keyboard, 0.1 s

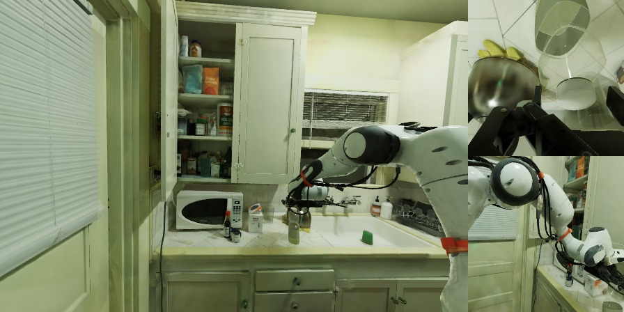R 399 376 948, -2 86 51, -100 0 -3, 70. Camera 585, 0 5 100, 100 -3 0

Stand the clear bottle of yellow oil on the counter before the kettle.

-
